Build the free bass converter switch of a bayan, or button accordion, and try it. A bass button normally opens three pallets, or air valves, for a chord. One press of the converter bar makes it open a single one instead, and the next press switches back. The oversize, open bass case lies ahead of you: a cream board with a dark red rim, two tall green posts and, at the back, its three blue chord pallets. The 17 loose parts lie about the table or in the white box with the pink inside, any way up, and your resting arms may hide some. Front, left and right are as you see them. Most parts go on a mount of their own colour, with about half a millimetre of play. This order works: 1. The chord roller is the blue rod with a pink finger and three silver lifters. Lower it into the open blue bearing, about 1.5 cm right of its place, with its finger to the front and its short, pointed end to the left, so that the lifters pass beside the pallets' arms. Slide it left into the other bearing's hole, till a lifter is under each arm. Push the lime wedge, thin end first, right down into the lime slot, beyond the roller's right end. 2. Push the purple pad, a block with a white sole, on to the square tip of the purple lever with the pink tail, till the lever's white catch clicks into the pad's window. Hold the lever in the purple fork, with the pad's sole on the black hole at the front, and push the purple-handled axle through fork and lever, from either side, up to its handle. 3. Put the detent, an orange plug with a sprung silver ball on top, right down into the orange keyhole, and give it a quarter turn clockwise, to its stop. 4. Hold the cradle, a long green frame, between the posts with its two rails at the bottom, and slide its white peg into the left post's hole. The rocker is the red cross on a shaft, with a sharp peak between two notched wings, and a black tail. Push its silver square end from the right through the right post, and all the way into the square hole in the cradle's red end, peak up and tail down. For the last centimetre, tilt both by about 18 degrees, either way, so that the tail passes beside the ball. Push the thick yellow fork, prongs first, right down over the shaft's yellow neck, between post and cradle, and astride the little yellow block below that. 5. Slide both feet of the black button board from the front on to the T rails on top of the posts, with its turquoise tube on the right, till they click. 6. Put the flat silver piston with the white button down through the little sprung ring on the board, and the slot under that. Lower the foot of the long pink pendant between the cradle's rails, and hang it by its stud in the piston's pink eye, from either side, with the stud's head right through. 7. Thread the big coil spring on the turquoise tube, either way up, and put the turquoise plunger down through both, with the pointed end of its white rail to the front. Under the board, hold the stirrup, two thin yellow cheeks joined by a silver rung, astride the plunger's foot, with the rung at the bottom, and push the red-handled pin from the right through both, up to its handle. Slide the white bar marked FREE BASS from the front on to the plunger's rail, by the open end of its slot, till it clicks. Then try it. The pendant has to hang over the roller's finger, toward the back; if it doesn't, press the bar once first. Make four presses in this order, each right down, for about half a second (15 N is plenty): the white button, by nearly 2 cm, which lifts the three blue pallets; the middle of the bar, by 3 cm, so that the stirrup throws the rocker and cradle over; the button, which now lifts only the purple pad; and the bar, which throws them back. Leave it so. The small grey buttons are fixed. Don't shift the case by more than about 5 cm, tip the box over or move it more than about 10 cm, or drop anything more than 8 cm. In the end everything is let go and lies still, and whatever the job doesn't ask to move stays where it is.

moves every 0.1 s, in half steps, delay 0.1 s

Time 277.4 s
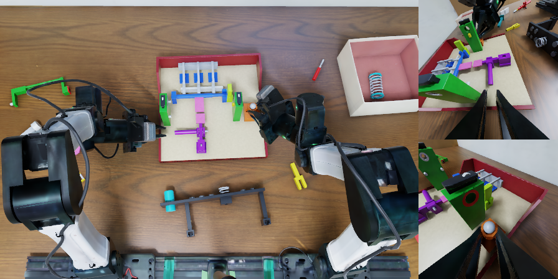C572 R530709345438548562570498571023 L469709324588545517504527404016

R500502498494542507490
R502502498494542507490
R500502498496542507490
R500502498496542507490
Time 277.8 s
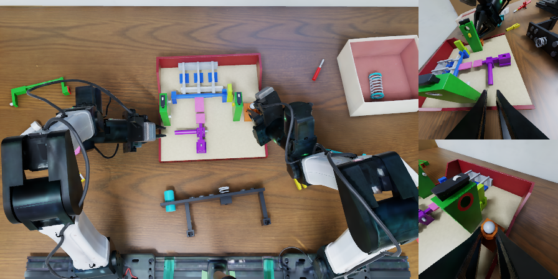C572 R530709345452548573583498556023 L469709324588545517504527404016

R502502498496544507490
R502502498498544508490
R502502498498544508490
R502502498500544508490
